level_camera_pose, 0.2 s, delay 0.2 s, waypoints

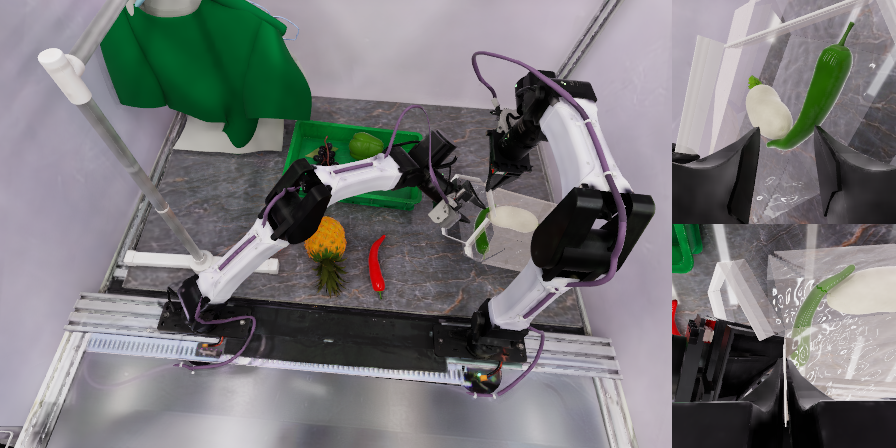R 356 644 468, -7 98 18, 99 8 -7, 2. L 337 711 432, 78 33 -53, -56 75 -36, 41. Camera 837, 2 87 49, 100 -2 0
R589661367493598518599508493002 L584678358578533447444575464041

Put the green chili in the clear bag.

R589661367494598518600507493000 L574673360578533447444574463043
